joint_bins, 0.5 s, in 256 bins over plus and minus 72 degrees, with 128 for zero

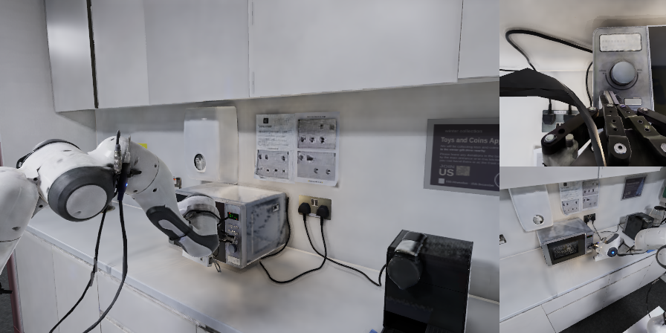R joints -44 32 41 -101 -139 167 121, 780 -55 127, 88 -11 -47, 12 99 -1, 0. Camera -96 -770 551, 80 59 -13, 59 -81 -1

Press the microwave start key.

128 128 128 128 128 128 129 0
